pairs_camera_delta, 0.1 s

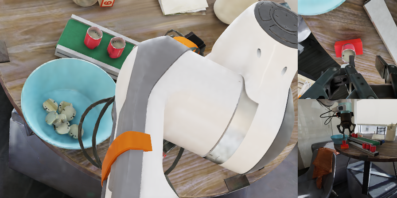R 40 73 707, -30 43 85, 72 -48 50, 42. Camera 711, 31 -43 -85

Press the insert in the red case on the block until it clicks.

position x=-2 y=+2 z=+2 rotation rx=+0.0 ry=+0.0 rz=+0.1 grip=-1
